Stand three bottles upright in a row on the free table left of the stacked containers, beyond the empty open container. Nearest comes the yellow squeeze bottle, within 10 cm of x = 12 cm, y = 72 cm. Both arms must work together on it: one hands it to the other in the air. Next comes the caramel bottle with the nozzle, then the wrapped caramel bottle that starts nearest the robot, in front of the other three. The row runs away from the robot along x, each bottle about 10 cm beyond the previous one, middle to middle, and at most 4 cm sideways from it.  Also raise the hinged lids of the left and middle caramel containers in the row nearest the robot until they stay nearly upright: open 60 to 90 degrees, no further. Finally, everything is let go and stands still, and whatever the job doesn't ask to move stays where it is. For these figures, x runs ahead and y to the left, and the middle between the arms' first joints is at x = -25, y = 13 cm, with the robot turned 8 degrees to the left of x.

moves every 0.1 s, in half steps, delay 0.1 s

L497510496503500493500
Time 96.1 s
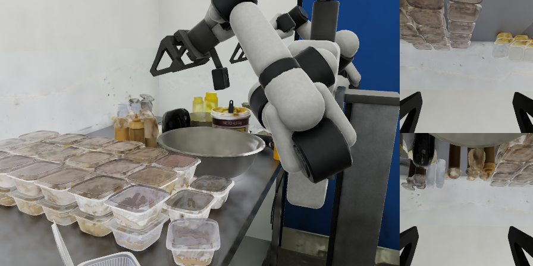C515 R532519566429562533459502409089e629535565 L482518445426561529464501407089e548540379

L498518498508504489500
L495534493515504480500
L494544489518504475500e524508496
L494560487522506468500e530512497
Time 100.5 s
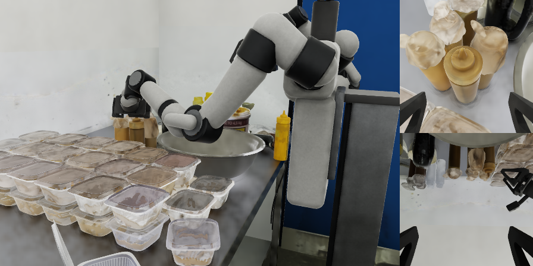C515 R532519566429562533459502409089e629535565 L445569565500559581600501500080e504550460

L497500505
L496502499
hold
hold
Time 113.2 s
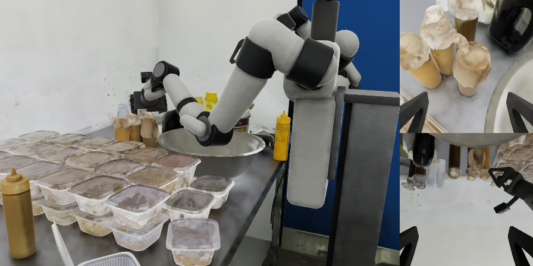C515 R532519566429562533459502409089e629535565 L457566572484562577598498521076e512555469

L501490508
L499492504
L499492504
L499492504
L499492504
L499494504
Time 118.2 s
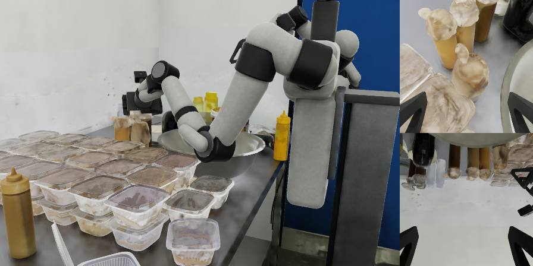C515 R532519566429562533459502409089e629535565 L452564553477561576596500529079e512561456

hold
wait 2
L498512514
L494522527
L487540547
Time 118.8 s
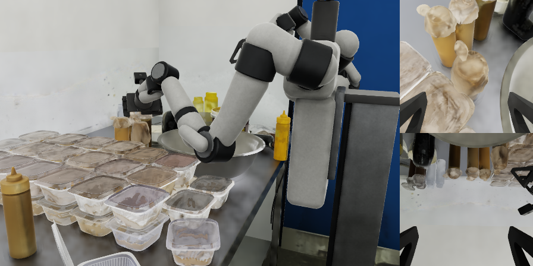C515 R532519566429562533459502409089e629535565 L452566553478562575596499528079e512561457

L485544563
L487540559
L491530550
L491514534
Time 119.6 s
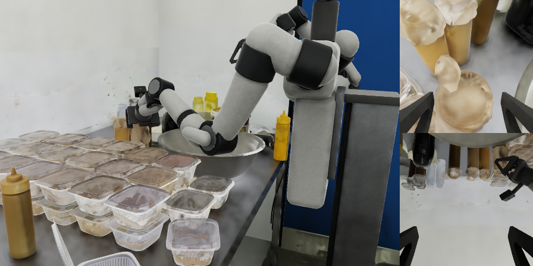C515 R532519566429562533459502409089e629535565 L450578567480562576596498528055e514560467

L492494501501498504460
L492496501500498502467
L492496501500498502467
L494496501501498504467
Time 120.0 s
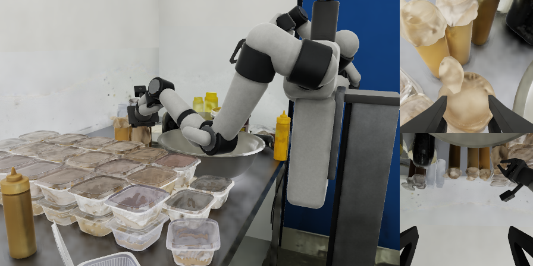C515 R532519566429562533459502409089e629535565 L450578567479562576596498528034e514559467

L494496501
L496496501
hold
hold
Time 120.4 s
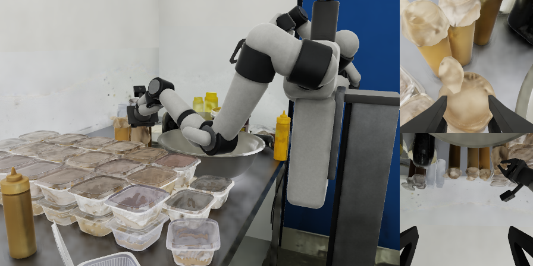C515 R532519566429562533459502409089e629535565 L449578567478562575596499529034e514559467

L501484506
L501470510500502500490
L502440516
L503410522
L497378523506504501490
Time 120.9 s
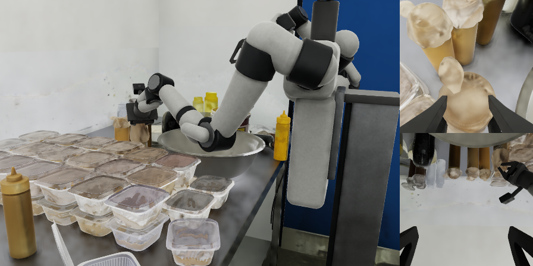C515 R532519566429562533459502409089e629535565 L449574567477564573595500530034e512556468

L491362518508504501490
L481352509510500502490
L481352507511498504490
L462378479507494503490
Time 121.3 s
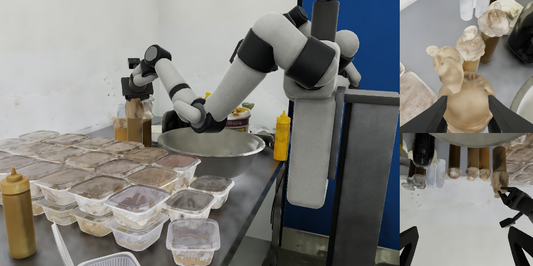C515 R532519566429562533459502409089e629535565 L444551568475562575595500532034e507546472

L443402456504492501490
L424444429500486500490
L416474414498484498490
L419494405497484496490
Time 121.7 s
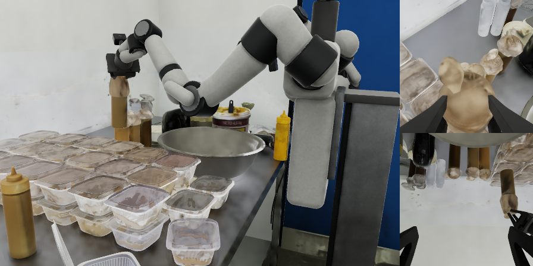C515 R532519566429562533459502409089e629535565 L431534559467559574592501540034e502537471

L423492403498484498490
L429486404500484500490
L430484401500484500490
L434482401500484500490
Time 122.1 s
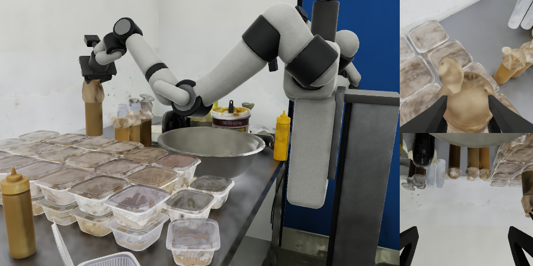C515 R532519566429562533459502409089e629535565 L415536538459562567585500552034e498535463

L436480398502482500490
L439480392502482502490
L443480391500482502490
L447480391500482502490
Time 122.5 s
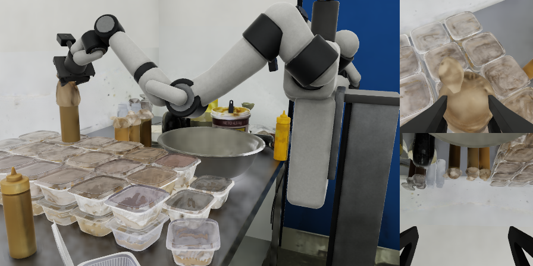C515 R532519566429562533459502409089e629535565 L402535517450562561577499564034e495534455

L449478390503482504490
L452480386503480504490
L454486384501478504490
L458500383500478502490
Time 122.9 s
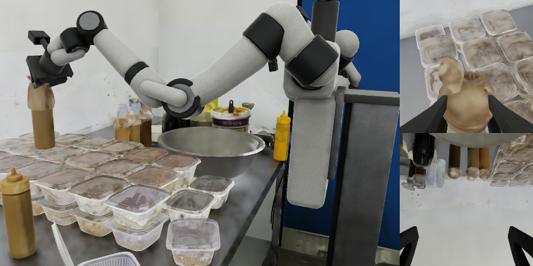C515 R532519566429562533459502409089e629535565 L392534494441561553566499575034e494533448

L460508383501480504490
L465526386499480504490
L469544387496478503490
L477570404498480500490
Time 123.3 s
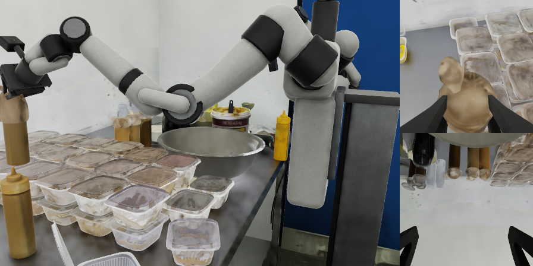C515 R532519566429562533459502409089e629535565 L384539471433561543554500584034e494536442

L483584418500484500490
L493590438502488500490
L499590454502490498490
L501572469502494500490
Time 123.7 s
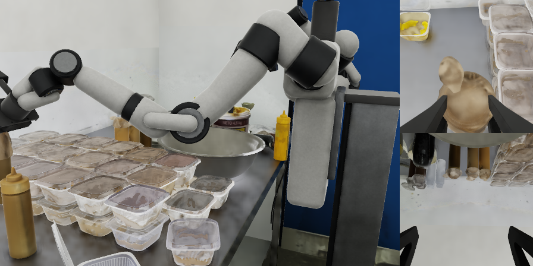C515 R532519566429562533459502409089e629535565 L381558454429562534544501590034e498545439

L501556482502496502490
L498530488
L499518494504498501490
hold
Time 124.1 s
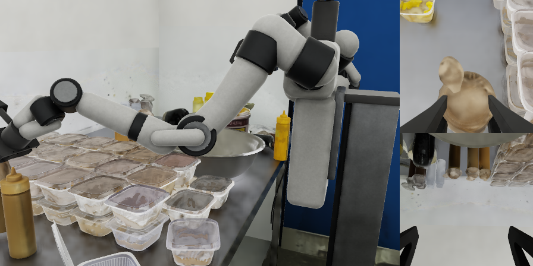C515 R532519566429562533459502409089e629535565 L382572449429564531540500592034e501551439

L495486505
L495478505
L494478503
L494478503
L494478503
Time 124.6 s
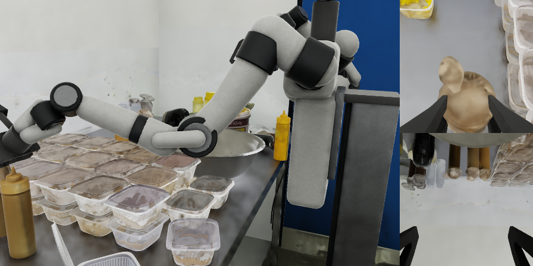C515 R532519566429562533459502409089e629535565 L383574449430564531540499592034e501551440

L494480503
L496482503
L498488502
hold
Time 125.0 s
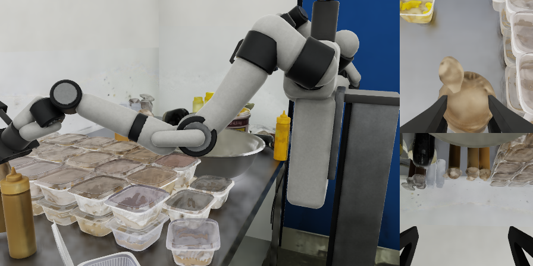C515 R532519566429562533459502409089e629535565 L382572450429563532540499592034e501551440

hold
hold
L500512500
L500524500500502500490
L502540500500504500490
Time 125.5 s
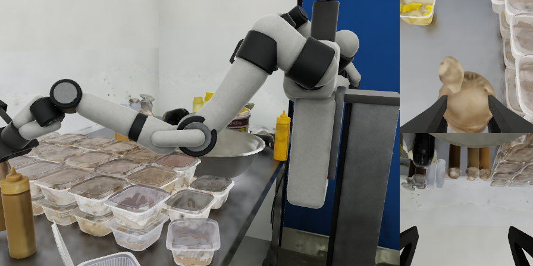C515 R532519566429562533459502409089e629535565 L382571450428562532541500591034e501551440

L504554497499504496490
L506546497
L504528499
L500510502500502500531
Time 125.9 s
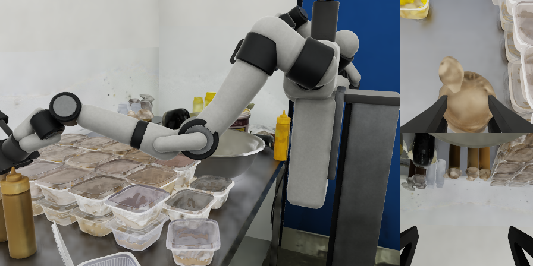C515 R532519566429562533459502409089e629535565 L382578450429562533542499591034e502552439

L502510500500502500531
L504512497500500498527
L508520497499500496508
L508526497499500494500
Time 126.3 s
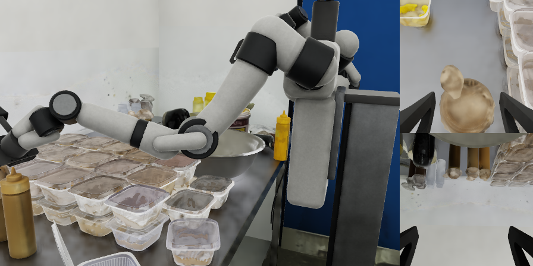C515 R532519566429562533459502409089e629535565 L381575450428560534543501590063e502552439

L508528497499500494500
L508522497
L506518499
L504512499
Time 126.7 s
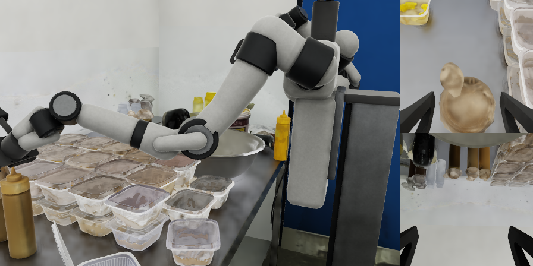C515 R532519566429562533459502409089e629535565 L381576450428561534543500590063e502552439

L502506500
hold
hold
R489506508498498498500 L506494497
R480512513495496497500 L510486497
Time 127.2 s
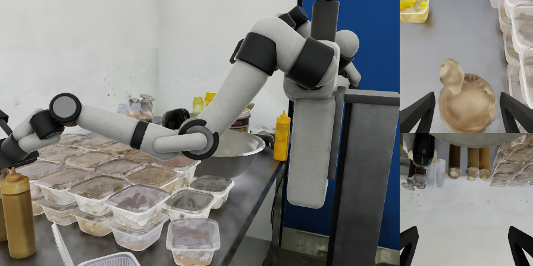C515 R532519566429562533460502409089e629535565 L382577450429561534543500590063e502553439

R465522523493492493500 L515470494500504498500
R454526529492490489500 L519458493498508500500
R441540537489488483500e452472544 L526440482496512501500
R431550541487486480500e444462547 L533430479498516498500
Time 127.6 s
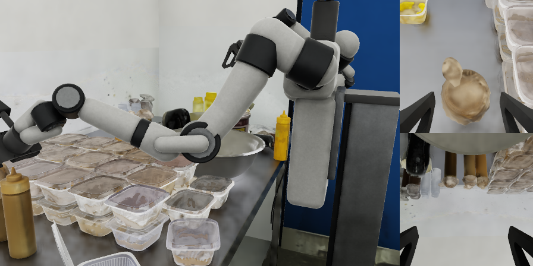C515 R524525571432569525464497407089e624531570 L385571449431562537547500588063e503553435

R426552546488486477500 L535428501500522498500
R424552544490488473500 L534430527500526498500
R433560538491490467500 L532440554499530496500
R440556533491490465500 L530442562500530498500
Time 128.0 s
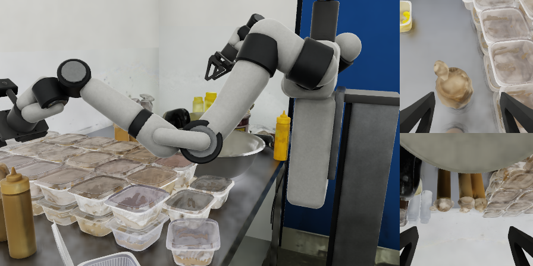C515 R510538581444582511469493405089e611521578 L392560451440564548561498579063e503551426

R454548527492494463500 L530442566502528500500
R463546524496498458500 L531448568502528500500
R480536515496502458500 L533454572502530498500
R491530509494506458500 L535454572502530498500
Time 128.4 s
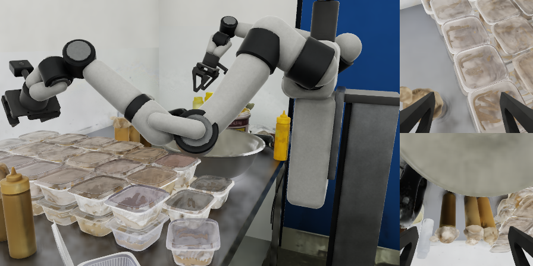C515 R502549589469595505468495405089e594504581 L399550464453565560576496564063e500545423

R510522511498512460500 L535452572502530500505
R520518513501516464500e440424475 L537456571502530500505
R532512511501520469500 L539460573502530502506
R536506509500526474500 L540458575500530502500
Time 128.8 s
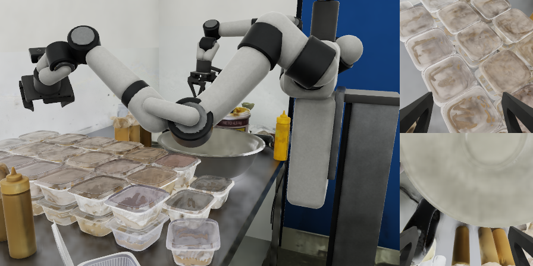C515 R505556591497600503458502409089e581491578 L406543478468565569588493547068e498540423

R544506510503534477500 L544460574500532502505
R552512512503538479500 L543458572503532504500
R563500517504538483500 L543464568503530504505
R570488524506538485500 L548470574502530502500
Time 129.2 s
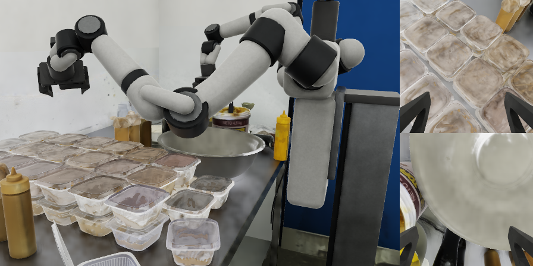C515 R517559593515599501437510423089e579480574 L415537492483565574596493528073e496535425

R575476529504538487500 L550468575502530502505
R577472531500538490500 L550470577504528501500e490470512
R577478529497542494500 L552472577505528503505e492470511
R576482523493544497500 L547474572503526506500
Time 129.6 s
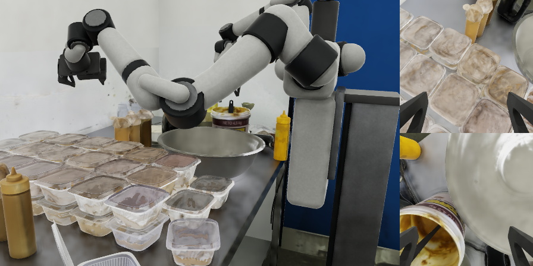C515 R534557599524597495420517443089e585472570 L426532507500563577599492506078e494531427

R573486517490544498500 L542476564503522508505
R569488516488544500500 L552478573503526506500
R567490514488544502500 L560480578503528504505
R564490510486542502500 L562476576505528505500
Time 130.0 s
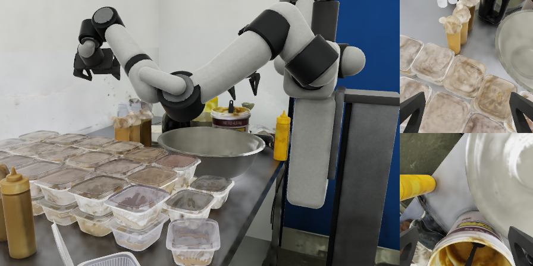C515 R550556602522595478406515471089e590468567 L435530519510563577599495490083e493528431

R559492505485542506500 L561478570505526505505e495478521
R562494507485542506500e523498494 L565482569505528503500e495474521
R558500507485542508500 L559482566505526505500
R550502509487542510500 L556480562505524505500
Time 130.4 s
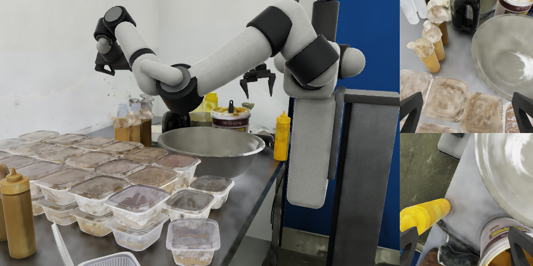C515 R564556604510592463401511501089e593466565 L447527533524562575596497471087e492525436

R548510507487542510500 L568486564505526503500
R546514509487542510500 L572484562505528503500
R545516513488544512500 L573484558505530503500e498474529
R547520513488544512500 L577484557502530502500e498470529
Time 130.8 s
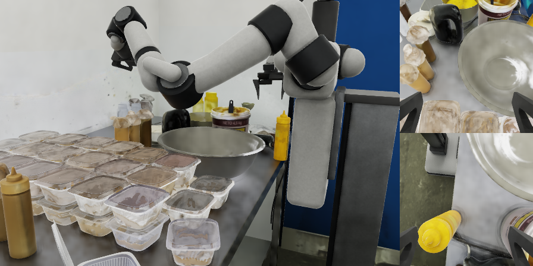C515 R574558606491589455405506532089e597469566 L460526544536561570589500455087e492524442

R547524513488542512500 L575482551503530504500
R545526513488542512500 L576480547503532504500
R545530513490542514500 L577486539500532500500
R543530514490542514500 L572486534500530500500e502468528
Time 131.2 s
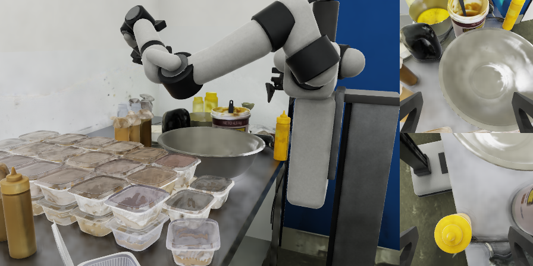C515 R585563610469584455420503560089e601474569 L474524553550561561578500437087e492519448

R541532516492542515500 L558486526502524500500e503464518
R541534514492542515500 L548486521502520502500
R536538511492540513500 L531488516500514502500
R532538509492536513500 L528494512500512500500
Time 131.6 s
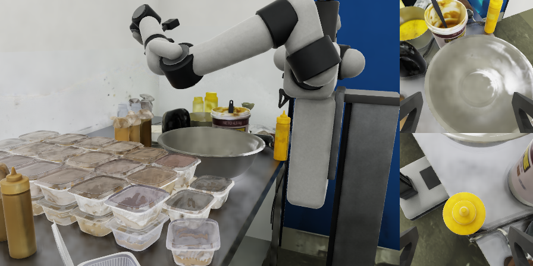C515 R595570613448577464443501582089e606481571 L485522557559561553567500426087e493514452

R525532506494530513500 L519494507500506500500
R525530502495524509500 L511496506e501472496
R515520504497516507500 L507498505e501466494
R510514502499512504500 L499494504
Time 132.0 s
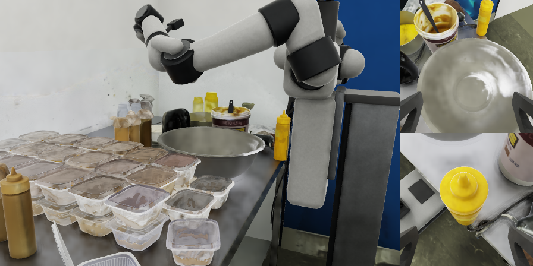C515 R601577614437572473462501593089e609487573 L489522558563561549563498422087e493512453

R502506502501506504500 L492492501
L498496502
L498496502
L498496502
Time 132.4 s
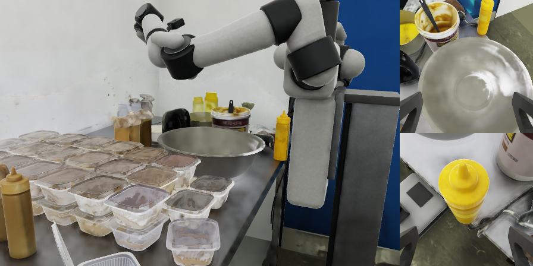C515 R602578614435571475466502594089e610489573 L488522558562561549563498423087e493510453

hold
hold
hold
hold
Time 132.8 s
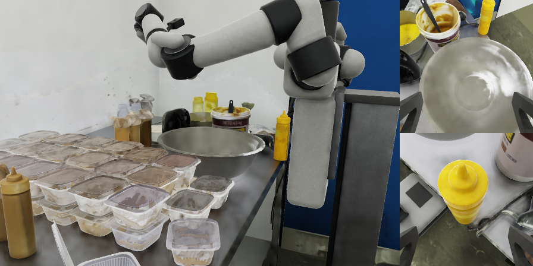C515 R602578614434571475466501594089e610489573 L488522558561561550563499423087e493510453

R499502494499504504500
R497506490498506510500
R485522484494510517500
R472536478493512521500
R458554478493514523500
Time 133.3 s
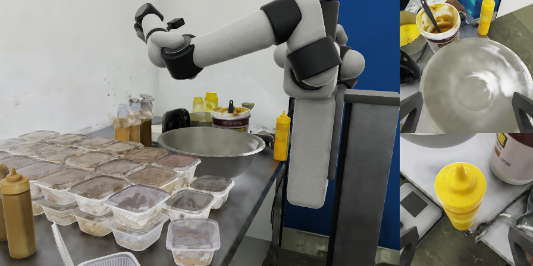C515 R600580614427565480472499596089e611493574 L488521558561561550563499423087e493510453

R448566480491516524500
R449566485493514521500
R459560484494510515500
R471538492498506510500
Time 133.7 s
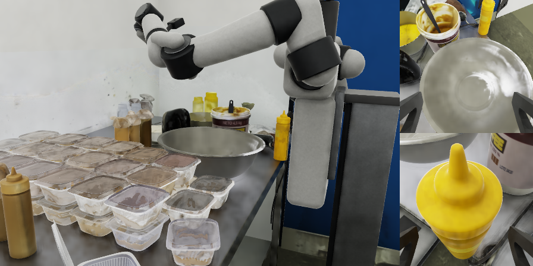C515 R591592610416552486483499598089e611502576 L488521558561561550563499423087e493510453

R483524494497504507500
R494512499498502502460
R498504500500500500460
R500502500500500500460
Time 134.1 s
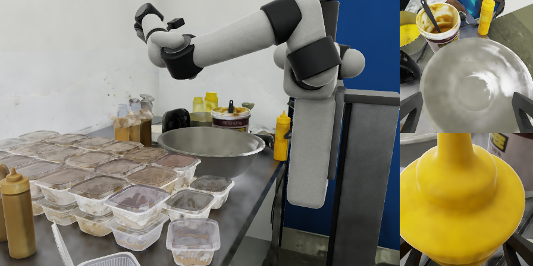C515 R588596610413549488486500599066e611507577 L488521558561561550563499423087e493510453

R500502500500500500460
R500502498500498498460
R500502498500498498460
hold
